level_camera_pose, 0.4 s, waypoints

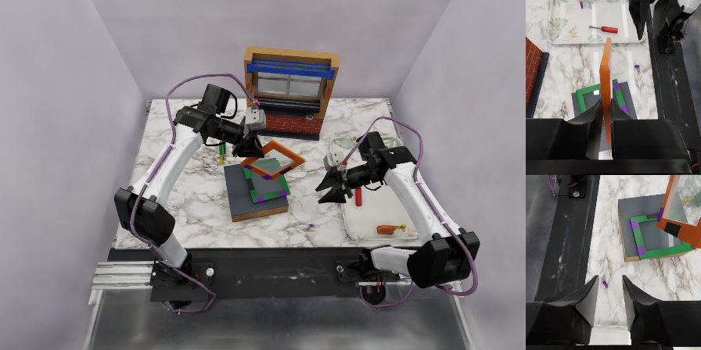R 173 734 354, -88 46 -10, -11 2 99, 32. L -2 664 457, 89 45 -4, -2 -6 -100, 10. Camera 949, 0 87 50, 100 0 0
R543684339412546490489502599032 L499666364589545496498494400010

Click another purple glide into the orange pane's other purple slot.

R551724335418552474471501596032 L499666364589545496499494400000
